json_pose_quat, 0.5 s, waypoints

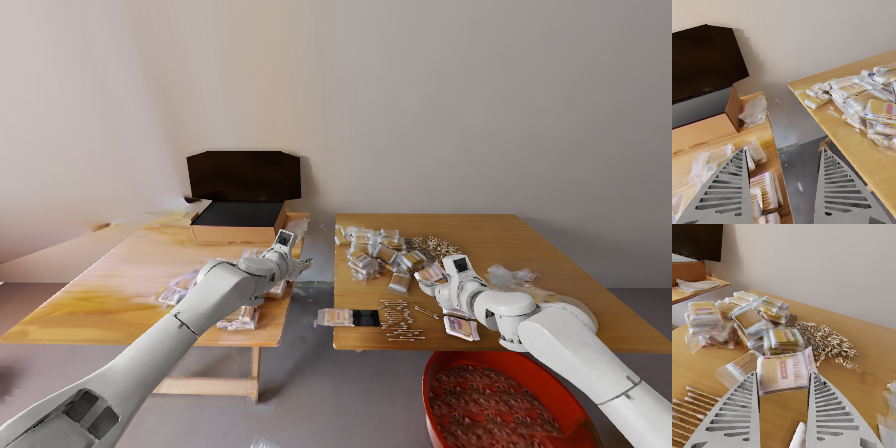R 664 -259 89, 87 8 -49, 21 -96 21, 67. L 748 161 110, 87 -11 -48, -24 -94 -22, 94. Base. Camera 42 27 634, 87 1 -50, 0 -100 0
{"right": {"position": [0.664, -0.259, 0.089], "rotation": [0.039, 0.851, 0.144, 0.503], "gripper": 0.067}, "left": {"position": [0.748, 0.161, 0.110], "rotation": [0.035, -0.845, 0.163, -0.509], "gripper": 0.094}, "base": [0.000, 0.000, 0.000]}

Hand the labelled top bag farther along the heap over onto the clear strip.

{"right": {"position": [0.668, -0.312, 0.062], "rotation": [0.061, 0.892, -0.074, 0.441], "gripper": 0.048}, "left": {"position": [0.780, 0.209, 0.096], "rotation": [0.057, -0.890, -0.044, -0.450], "gripper": 0.096}}
